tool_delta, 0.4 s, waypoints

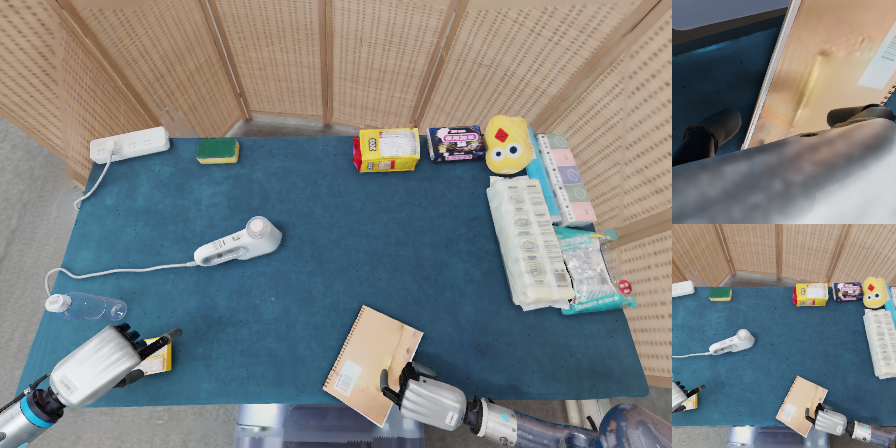R 144 710 -71, -27 90 35, -93 -33 13, 67, tips 13 78 140, 6 137 153, -5 80 82, -21 79 76, -36 78 70. L -337 609 -23, 31 94 12, 65 -30 69, 95, tips -8 65 145, -2 154 153, 12 74 84, 26 81 77, 40 82 66. Camera 749, 0 93 36, 100 0 0

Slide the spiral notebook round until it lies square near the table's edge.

R501503498493497499496 L500500500500500500505t500501500i500500500
